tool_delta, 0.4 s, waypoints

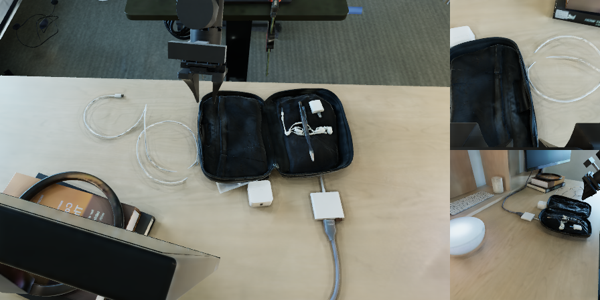R -42 503 384, -8 79 -61, -99 -1 12, 32. Camera 565, 0 89 46, 100 0 0

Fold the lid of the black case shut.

R511506501501503499502
